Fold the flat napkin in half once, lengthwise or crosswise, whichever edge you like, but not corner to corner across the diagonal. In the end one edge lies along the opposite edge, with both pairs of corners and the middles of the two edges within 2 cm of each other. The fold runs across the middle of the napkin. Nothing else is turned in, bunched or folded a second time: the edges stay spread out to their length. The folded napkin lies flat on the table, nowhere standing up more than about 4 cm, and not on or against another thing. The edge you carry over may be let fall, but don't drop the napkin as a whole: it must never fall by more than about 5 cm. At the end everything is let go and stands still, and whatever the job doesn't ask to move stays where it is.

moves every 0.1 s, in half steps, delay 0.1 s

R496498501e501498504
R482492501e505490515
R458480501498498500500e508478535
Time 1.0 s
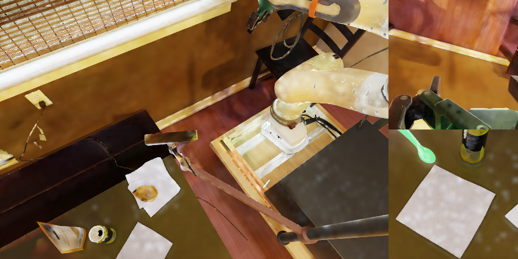C563 R559666445489598514430502429083e627599332

R427468499496498501500e511464561
R394454497494498501500e508448590
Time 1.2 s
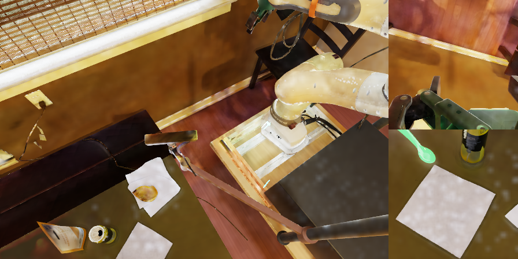C563 R556664444489598514431502428083e628598334

R360446492490498502500e498434616
R332440481488496500500e481424635
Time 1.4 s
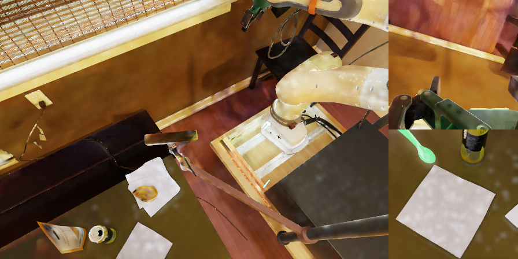C563 R548661443487598513432501427083e629595340

R307440465487496498500e458418650
R283442443485494497500e432418656
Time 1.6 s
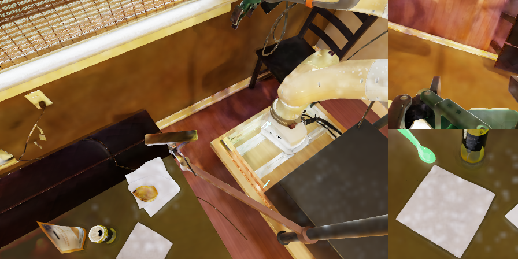C563 R535657441487598512433500425083e629591349

R263446414485494495500e406424655
R249452380484494493500e378432646
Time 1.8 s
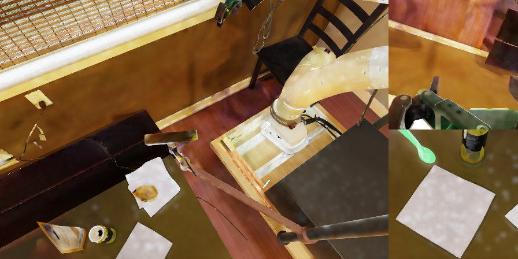C563 R519653436486599509435498424083e625586360

R318466404486498492500e396452600
R318472378486496490500e377462585
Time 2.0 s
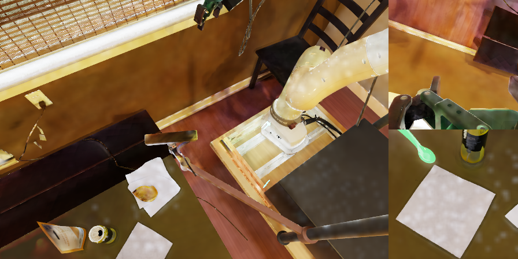C563 R501650426487599507437497422083e618581369

R313478340486496490500e362472567
R294480279488494492500e341480553
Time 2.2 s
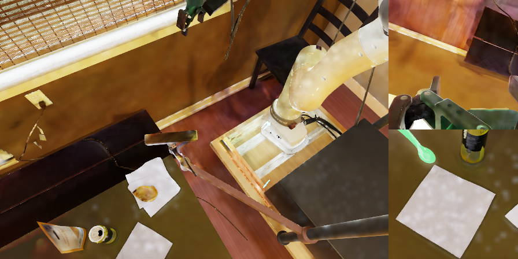C563 R489649418488599504439496421083e610579375

R344484323490498492500e372488535
R351496291492496489500e358496513
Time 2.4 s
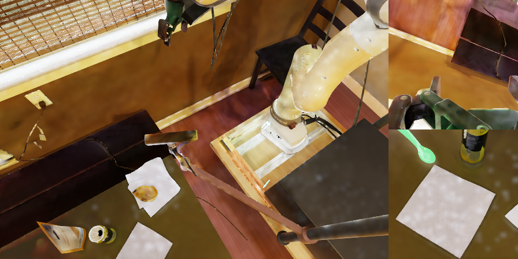C563 R474648400489599503441496419083e601578378

R361506259492496489500e348506491
R399502311494498491500e384508486
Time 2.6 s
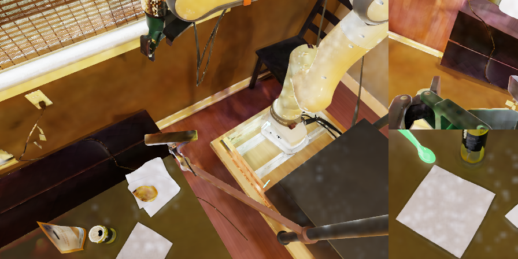C563 R465649385491600501442496418083e591577378

R407512265496496491500e374518466
R423522227496496491500e372528446
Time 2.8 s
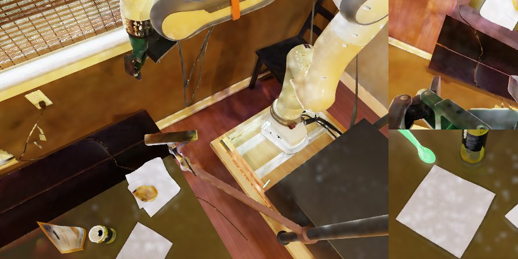C563 R457651367492600501444496417083e582578376

R446514290495498493500e402524454
R462524253496498491500e399534435
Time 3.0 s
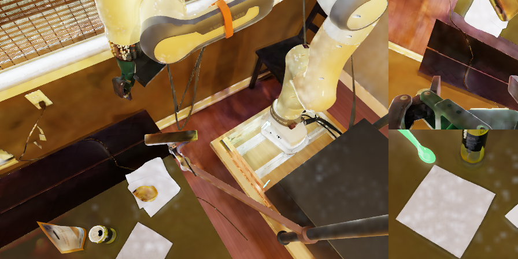C563 R453653346493600500446497416083e575580373

R483534235498496490500e404542416
R492522298499500492500e428536429
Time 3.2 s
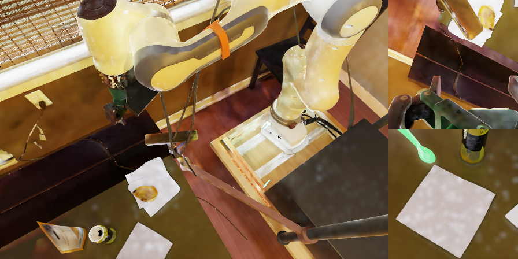C563 R452656329495600500448497415083e569582368

R511532275499498492500e432544415
R528536271499498492500e441548407
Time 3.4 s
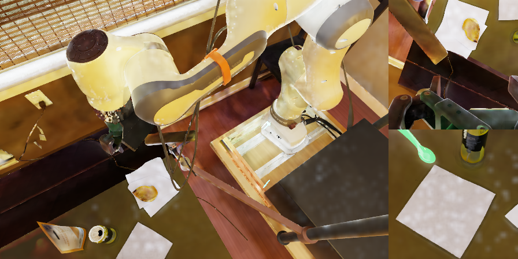C563 R453659311496600500449498414083e564585362

R547540260501498492500e449554397
R562542266501498492500e459558396
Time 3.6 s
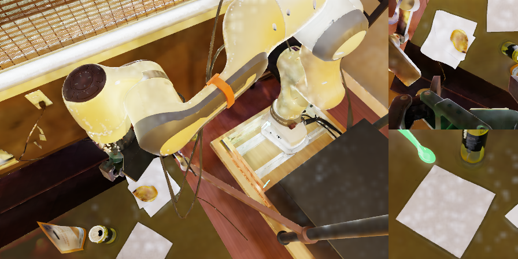C563 R456662293497600500451498413083e561588355

R561540298501498494500e469554404
R550530349e476546425
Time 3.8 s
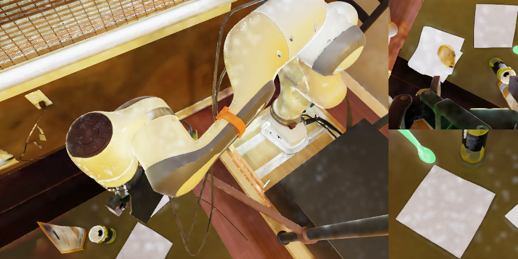C563 R463667275498600500453499412083e559591348

R530516407e483534450
R511500457499504496500e487522472
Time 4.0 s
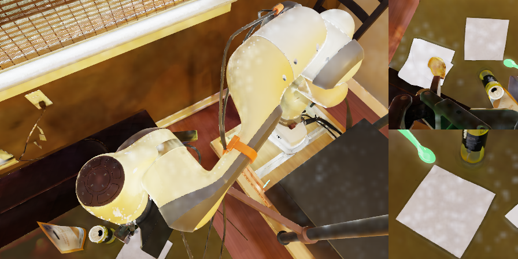C563 R466670265498600501454500411083e558594344

R500490488499506496500
R498486498499506496500
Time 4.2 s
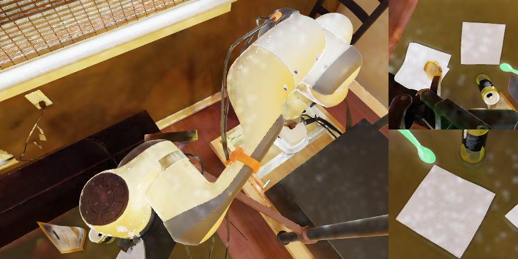C563 R466670263498600501454500411083e558595342

R500486500499506496500
R503490495499506496500
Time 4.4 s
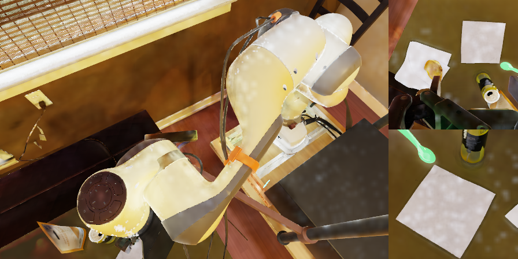C563 R466670264498600501454500411083e558595342

R503492495499504494500
R503494493
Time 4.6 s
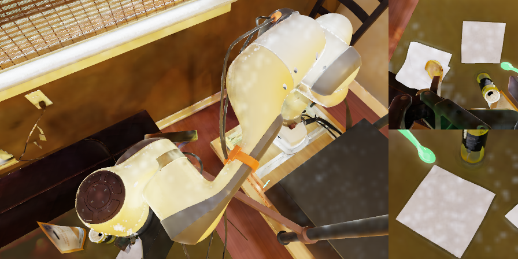C563 R466669264499600501453500412083e557595342

R499498494
R499500496
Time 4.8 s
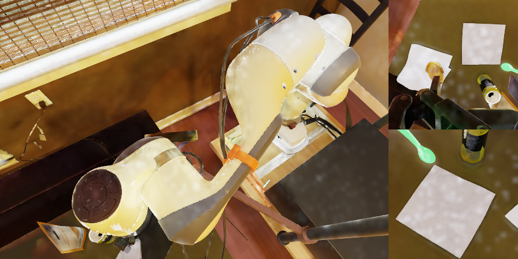C563 R466668263500600500452501412083e557596342

hold
hold
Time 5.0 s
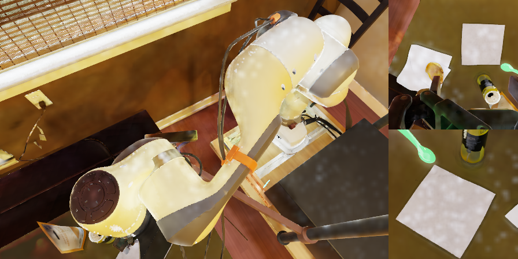C563 R466669263500600501452501412083e557596341

hold
hold
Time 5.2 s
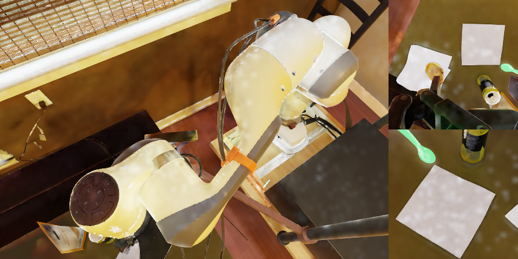C563 R466669263501600501452501412083e556596341

hold
R495522497e497504496
R479582485e480524481
R461670473498498500500e458554459
R443764463e438590440
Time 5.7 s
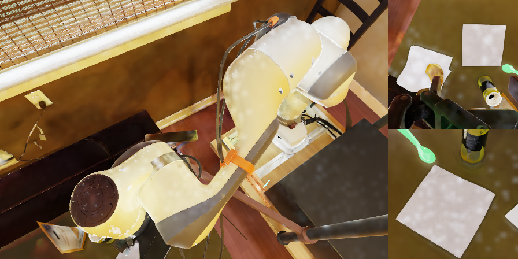C563 R465675261501600500452501413083e554599339

R455726474e448576448
R459764487e443596445
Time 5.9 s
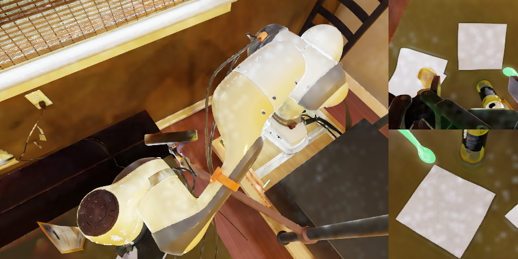C563 R461697259502600501450501413083e550605335

R468776504498494502500e446608447
R475788521496494503500e448616450
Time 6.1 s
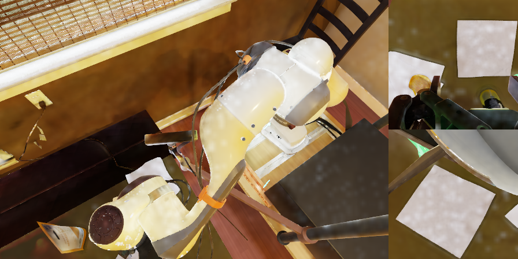C563 R458716258502600501450502413083e546614330

R486708523498494502500e466584468
R493678530499494504500e473574474
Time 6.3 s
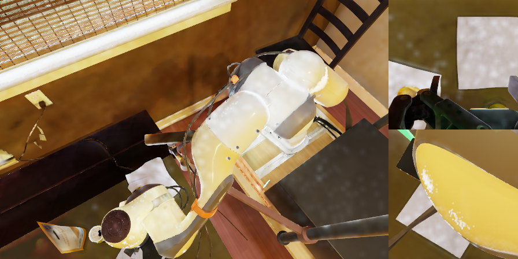C563 R457739261502600501450502414083e542622327

R498614521499492504500e485546484
R498556511497492505500e495520493
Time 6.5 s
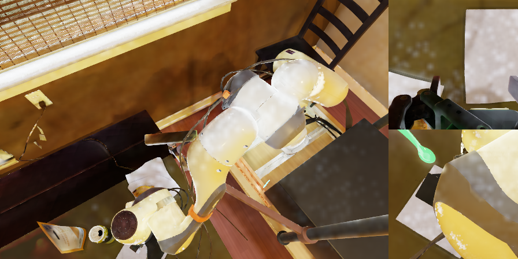C563 R457751263502600502449503414083e540628325

R499518504496492503500
R498496498496492503500
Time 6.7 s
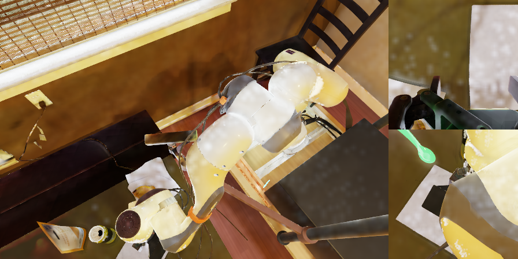C563 R457754263501600502450503414083e539630324

R500490498496492503500
R500492500496492503500
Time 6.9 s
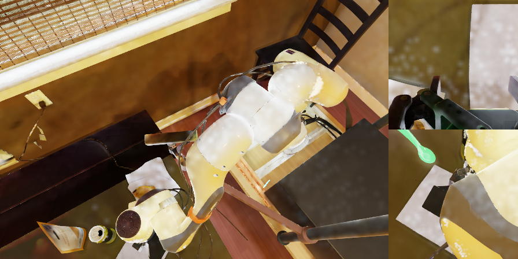C563 R456754263501600502450502414083e539630324

R502494500496494503500
R502494502498494502500
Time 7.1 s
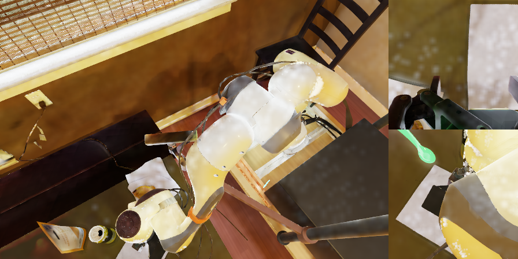C563 R456754262501600501451501413083e539630324

R505496505
R507496507
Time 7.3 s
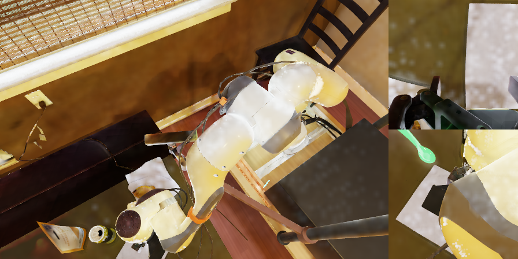C563 R456754262500600501452501412083e539630324

R507496507
R507498505
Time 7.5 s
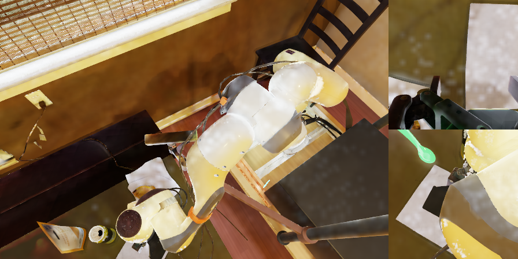C563 R456753263500600501453501412083e540629324

R505498503
hold
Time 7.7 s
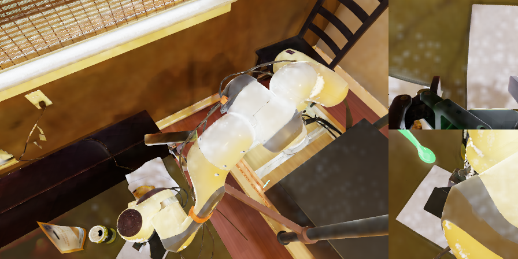C563 R457753263500600501453501412083e540629325

hold
hold
